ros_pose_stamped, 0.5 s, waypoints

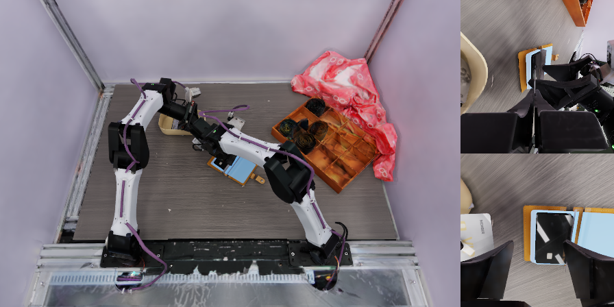R 364 17 48, 53 -15 -83, -50 -85 -16, 78. L 431 87 90, -11 -85 -51, -28 -47 84, 1. Camera -158 -29 966, 49 1 -87, -1 -100 -2
right_pose: {position: {x: 0.3643, y: 0.0166, z: 0.0483}, orientation: {x: -0.917, y: 0.272, z: -0.290, w: 0.002}}
right_gripper: {position: 0.0777}
left_pose: {position: {x: 0.4305, y: 0.0867, z: 0.0895}, orientation: {x: 0.856, y: -0.152, z: 0.023, w: 0.494}}
left_gripper: {position: 0.0005}

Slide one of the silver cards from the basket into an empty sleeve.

right_pose: {position: {x: 0.3603, y: 0.0000, z: 0.0452}, orientation: {x: -0.913, y: 0.276, z: -0.298, w: -0.035}}
right_gripper: {position: 0.0784}
left_pose: {position: {x: 0.4305, y: 0.0867, z: 0.0895}, orientation: {x: 0.854, y: -0.155, z: 0.025, w: 0.496}}
left_gripper: {position: 0.0000}
